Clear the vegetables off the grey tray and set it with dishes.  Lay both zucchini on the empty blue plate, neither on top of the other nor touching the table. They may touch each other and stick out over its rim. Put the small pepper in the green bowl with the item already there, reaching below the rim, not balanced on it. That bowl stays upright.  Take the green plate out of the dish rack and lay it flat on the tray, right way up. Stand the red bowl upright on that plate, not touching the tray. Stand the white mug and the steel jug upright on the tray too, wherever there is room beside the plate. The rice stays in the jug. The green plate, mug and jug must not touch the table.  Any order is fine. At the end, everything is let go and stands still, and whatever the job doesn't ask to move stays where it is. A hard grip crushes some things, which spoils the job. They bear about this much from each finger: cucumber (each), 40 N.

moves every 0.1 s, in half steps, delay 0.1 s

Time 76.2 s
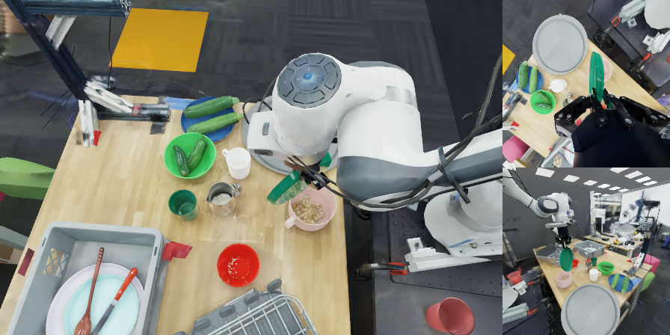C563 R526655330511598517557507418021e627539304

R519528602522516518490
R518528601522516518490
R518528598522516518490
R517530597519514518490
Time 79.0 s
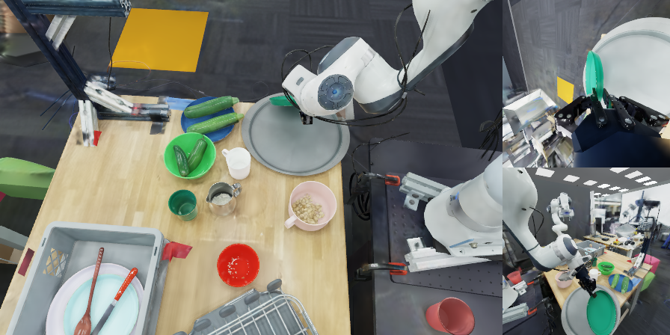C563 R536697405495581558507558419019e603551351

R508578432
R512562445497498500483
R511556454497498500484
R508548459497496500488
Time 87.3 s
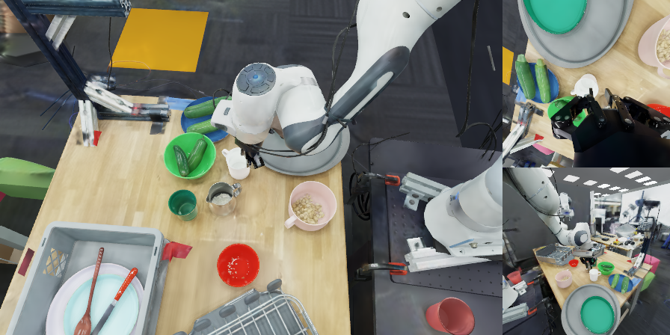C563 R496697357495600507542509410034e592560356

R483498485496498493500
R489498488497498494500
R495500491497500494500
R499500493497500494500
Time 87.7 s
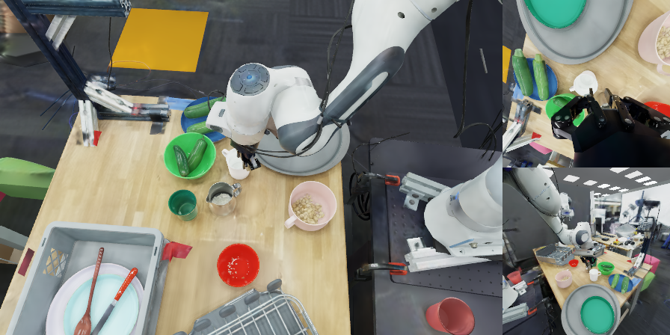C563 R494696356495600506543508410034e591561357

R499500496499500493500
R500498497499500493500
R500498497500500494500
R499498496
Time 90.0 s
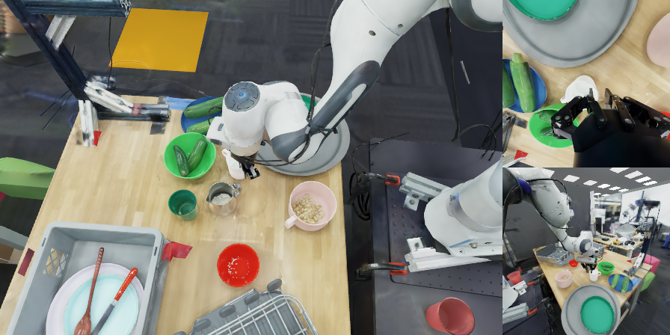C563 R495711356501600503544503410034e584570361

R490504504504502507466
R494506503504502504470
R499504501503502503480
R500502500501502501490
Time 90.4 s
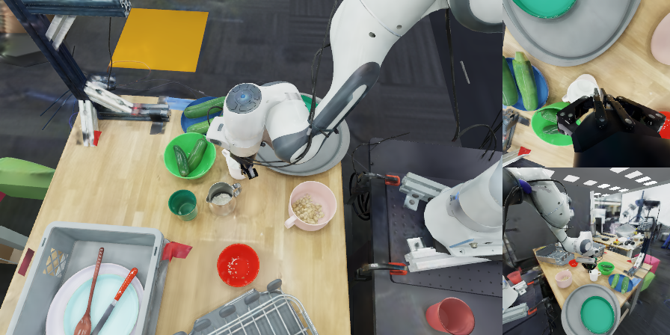C563 R494711356498600505544506410005e584570361

hold
hold
hold
hold
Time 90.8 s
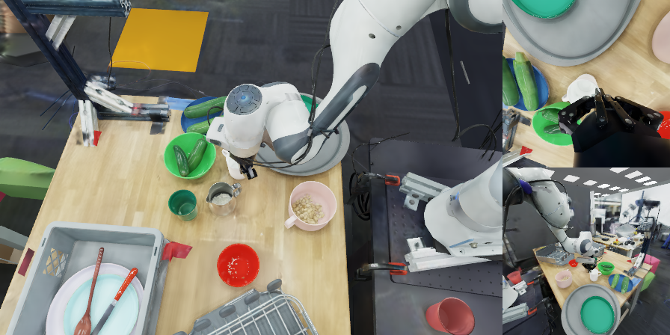C563 R494711356498600506543506410005e585569361

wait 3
R518466505
R534430512
R557424520
R580424527
R598442529
R604458526e569428460
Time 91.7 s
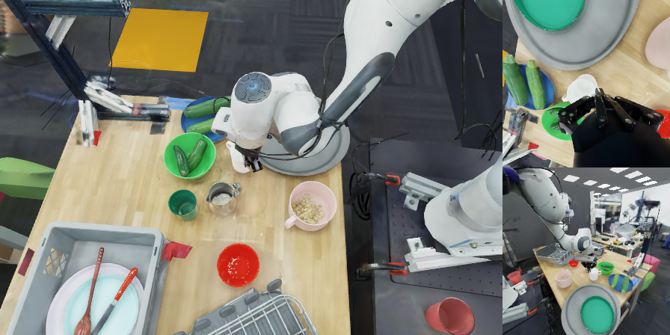C563 R500704360496600506542507409005e591564360

R605468522e565436458
R603472522
R577474515
R572478515
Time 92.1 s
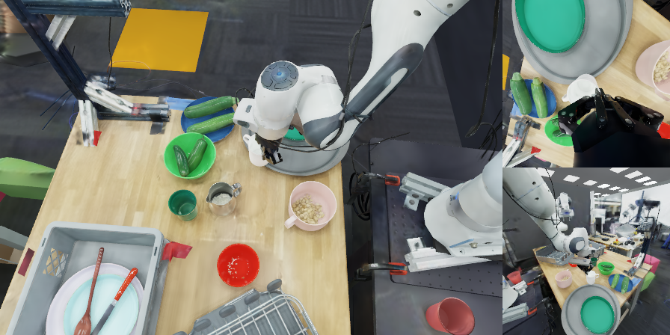C563 R513702364497600506542506409005e598557357

R565480513
R560482512
R546482509
R542482507
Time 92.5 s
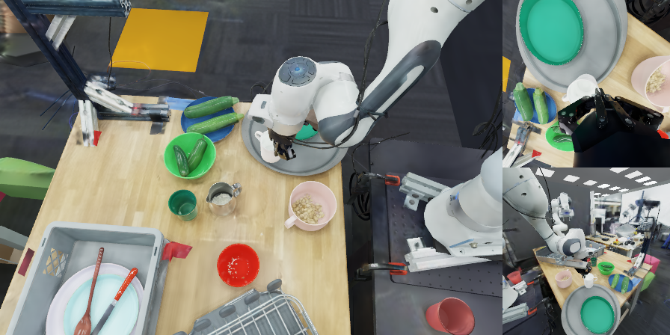C563 R520702367497600506542507409005e602554356

R535482505
R534484504
R532484505
R530484505
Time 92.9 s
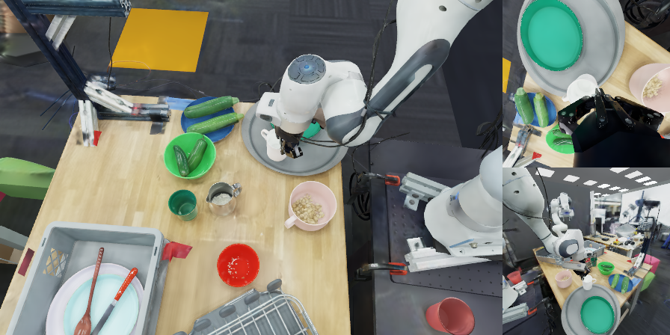C563 R524702368497600506542506409005e604553355

R530484505
R527484505
R525486504
R518484502
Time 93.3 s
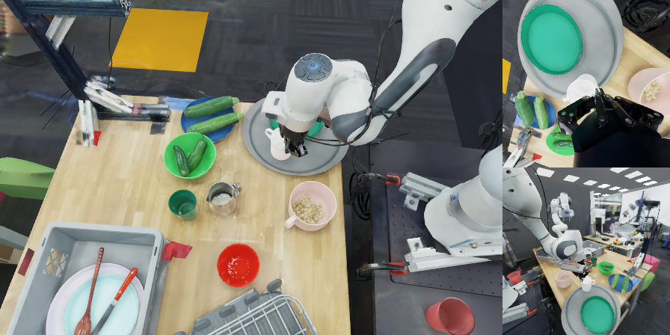C563 R527702369497600506542506409005e605552354

R514484500
R510484499
R508484500
R508484500
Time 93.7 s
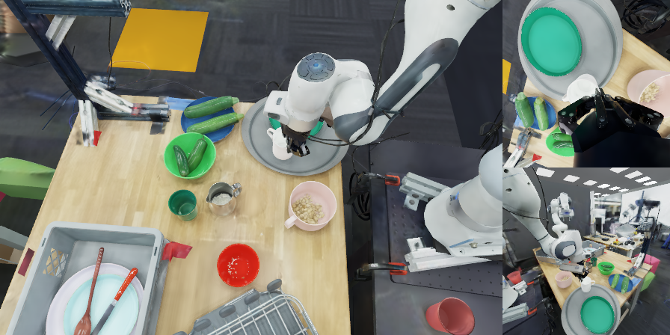C563 R528702368497600506542506409005e606552354

R507486502
R507490502
R506496500
hold
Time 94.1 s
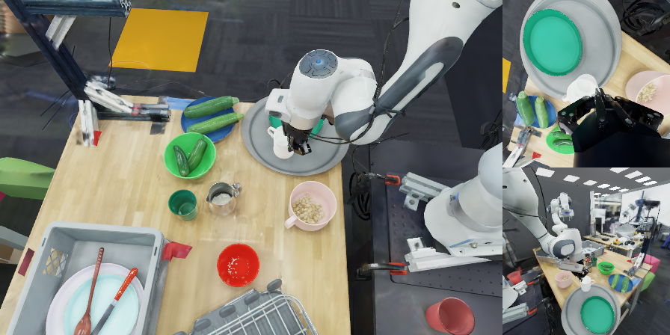C563 R528700369497600506543506410005e607550352

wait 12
R496502501
R496502501
R496500501
R496500501
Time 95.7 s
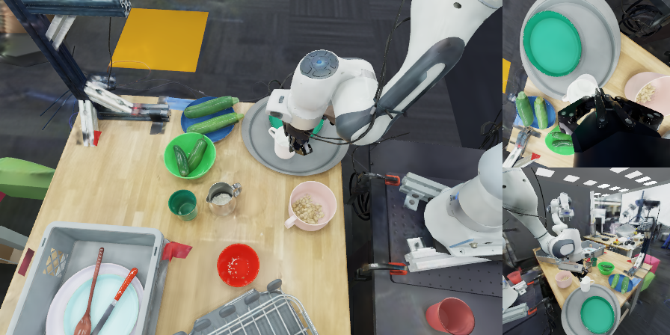C563 R529700368498600506543506410005e607550352

hold
hold
hold
hold
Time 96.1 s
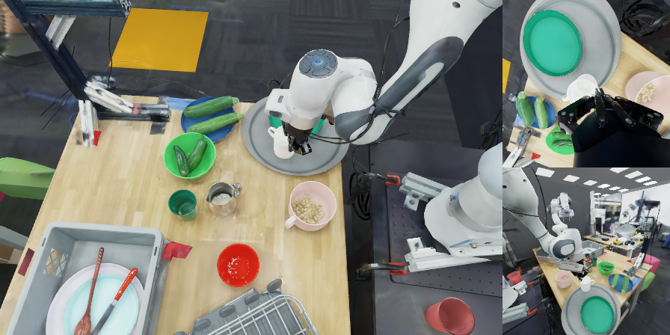C563 R528700369498600505543506410005e606551353

hold
R483510511
R464522523
R461536526
R464550523
R475554515
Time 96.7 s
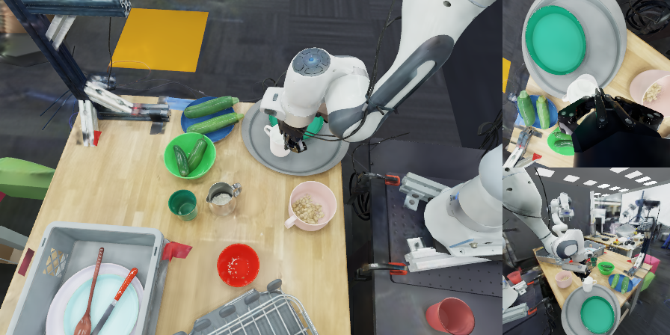C563 R525703372498600505544506410005e604554356

R484550507
R489540502
R490528501
R491516503
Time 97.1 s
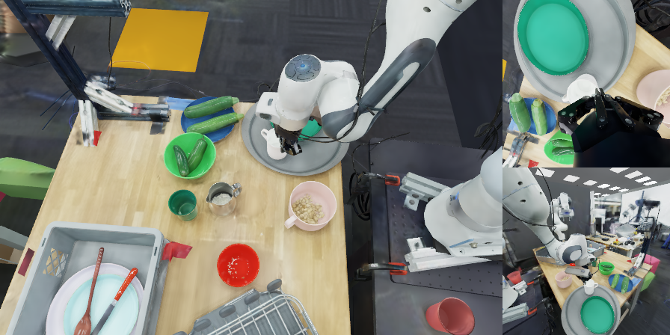C563 R524709372499600504544504410005e601558361

R491508503
R494504503
R494504503
R496504501503502503528
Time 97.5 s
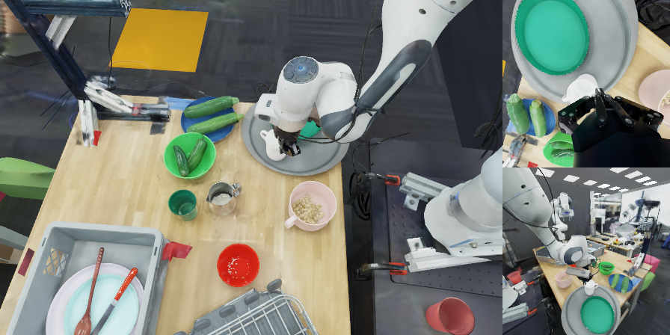C563 R523710373499600504544504410005e600559362

R496502498503502503528
R496502498500500503526
R496502498500500503516
R499502499499500501506
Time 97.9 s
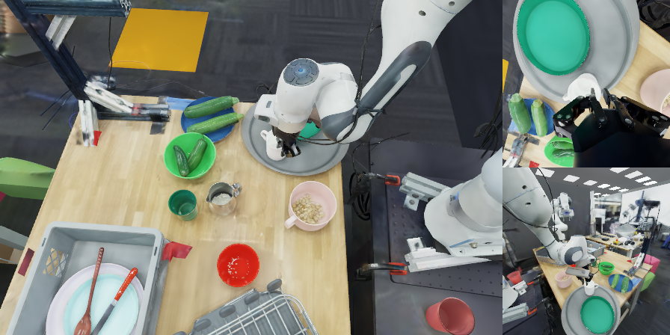C563 R522710373498600506543506410033e600559362

hold
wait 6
R501470499
R503440497
R486420480
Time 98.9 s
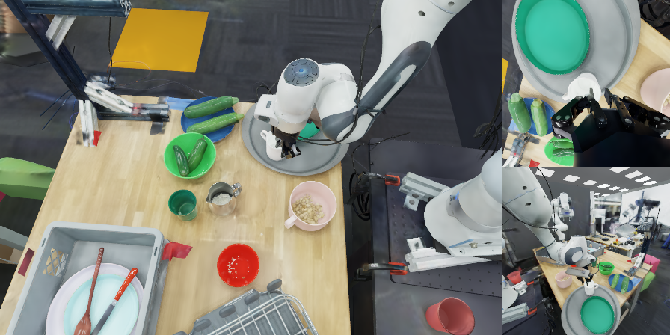C563 R521709372496600504542505410032e600558361

R479408463
R473426445502496493500
R472446435499496490500
R468464434499496490500
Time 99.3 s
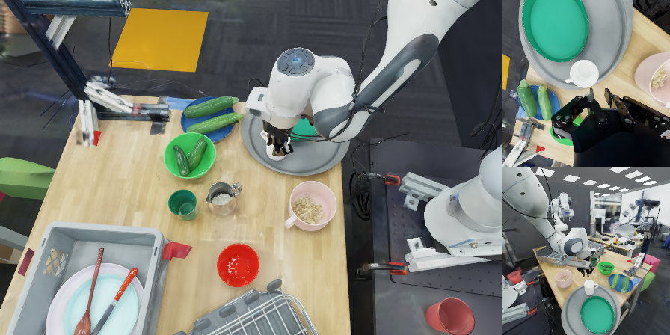C563 R514699366495600504542505410032e602555357

R461474438496498490500e473496471
R452480438497500491500
R448482436497500491500
R445488436496502493500
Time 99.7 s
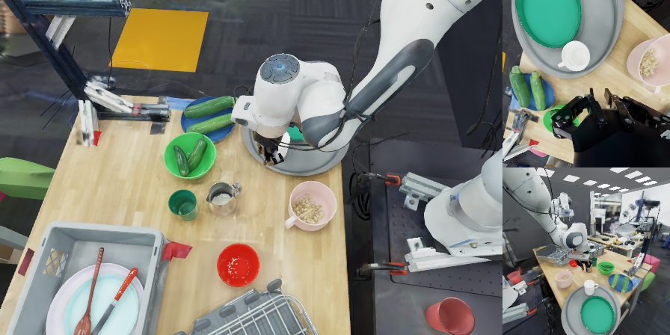C563 R506695356496600503544504410032e598555353

R445492436495502491500
R444498435495504491500
R443502433492504491500
R441504432492504491500
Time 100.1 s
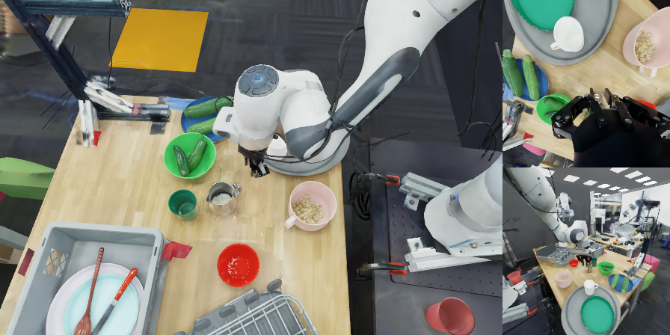C563 R497694346497600501545503411032e592557352

R443506433492504491500
R445508439495504491500
R451510445495504491500
R459510453495502491500
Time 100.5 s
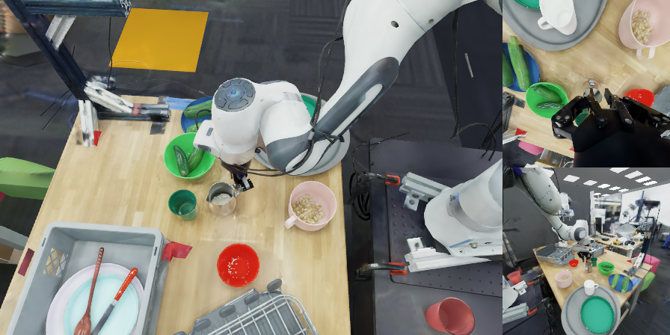C563 R488694337498600499544500410032e586561352

R474508469496502493500
R481506477496502493500
R485504481499504493500
R488504481499504493500
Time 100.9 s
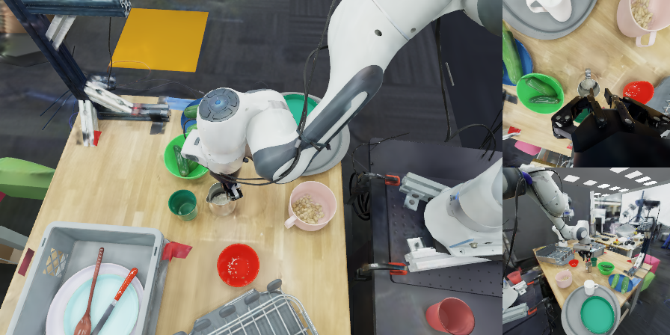C563 R484695333499600497544498410032e582565352

R489502480499502493500
R491502481499502493500
R491502484499502493500
R491502484499502493500
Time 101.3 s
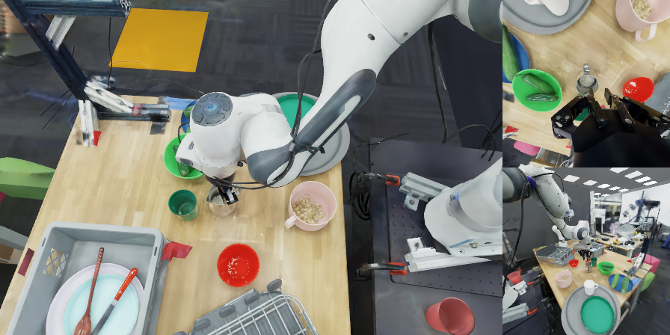C563 R481696330499600497544497410032e580566352

R493502484499502493500
R498502489499502493500
R502502493500502494500
R504500496502502493500e492498486
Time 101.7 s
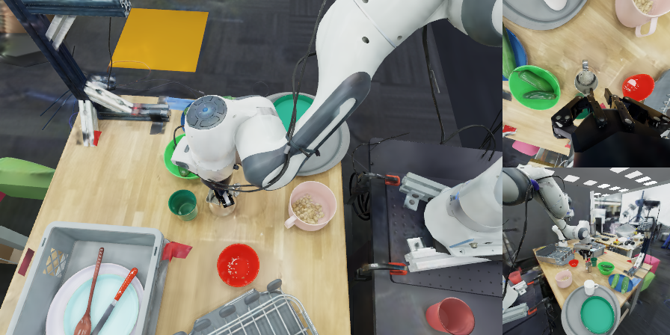C563 R480696328499600496544497410032e579568352

R506500497502502493500
R507498496500502494500
R507496496500502494500
R509494497
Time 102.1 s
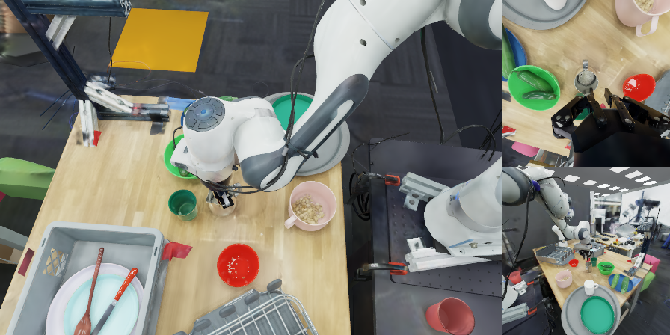C563 R480697328500600496544496410032e578568351

R506494500
R504494502
R503496503
R504496504
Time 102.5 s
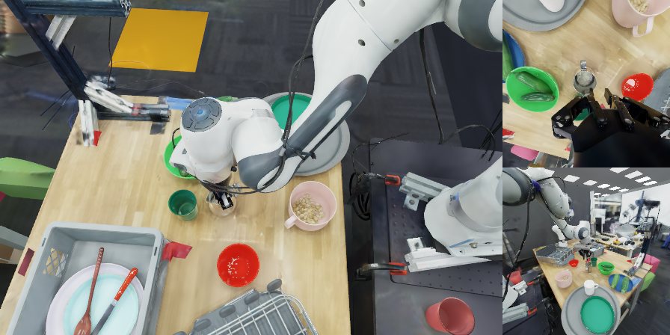C563 R480697328502600496543496410032e578568351

R503496503
R504498502
hold
R504502499
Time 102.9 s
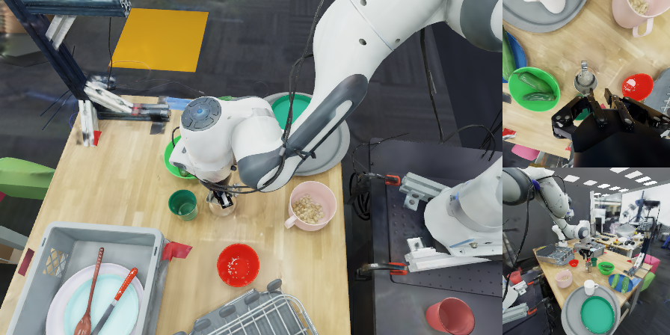C563 R480696328502600497543496410032e578567350

R504502499
R504502499
R504502499
R504502499
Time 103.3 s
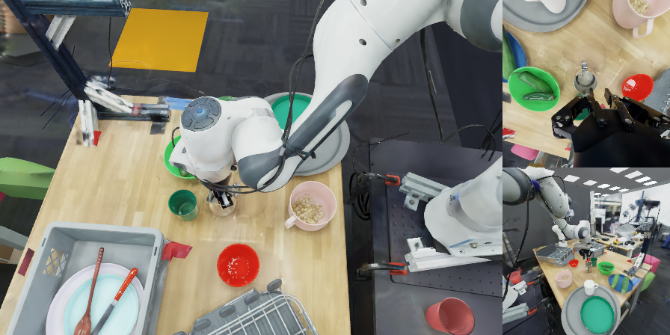C563 R480696328502600497543496410032e578567350

hold
hold
hold
hold
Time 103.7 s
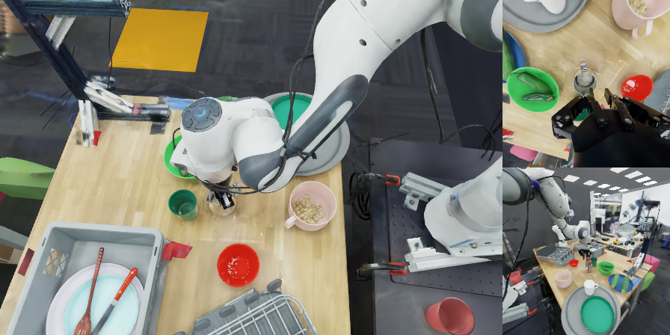C563 R481696328502600497544496410032e578567350

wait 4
R503526500
R508550500
R508568500
R504578496
R496572493
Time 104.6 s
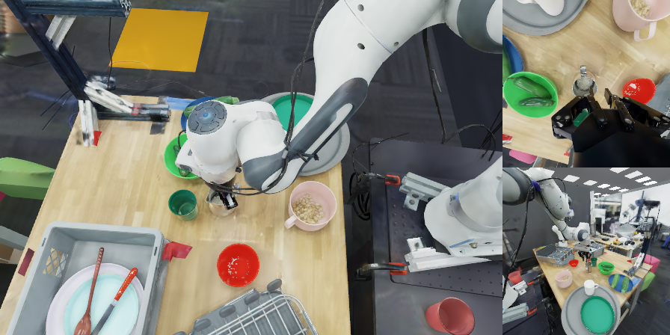C563 R484702329503600496543495410032e577569351

R490562493
R487548493
R483538494
R482528495
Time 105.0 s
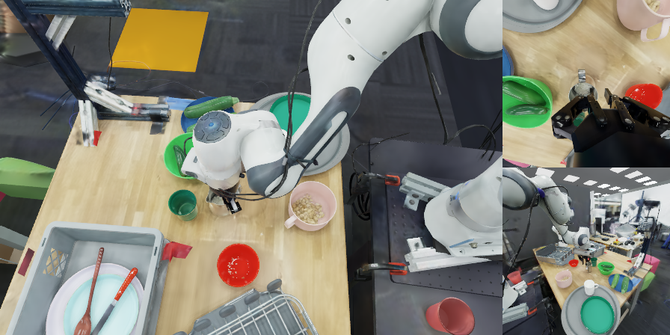C563 R485709329503600495544494411032e575571352

R482522495
R480518497
R480516497
R480516497503504503468
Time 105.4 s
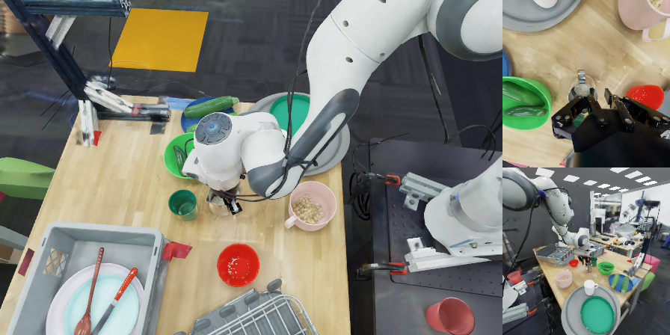C563 R485709329503600495545494411032e574572352

R480516497503504503468
R482514495501502501471
R485512495500502500482
R490508498500502500492
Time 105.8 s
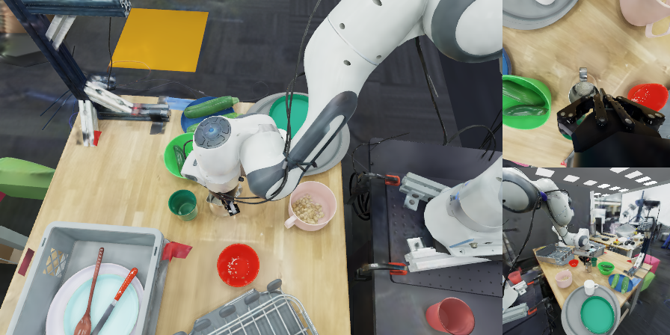C563 R483710328502600496544496410005e573573352

R497506500
R503506500
R506506500
R506506500
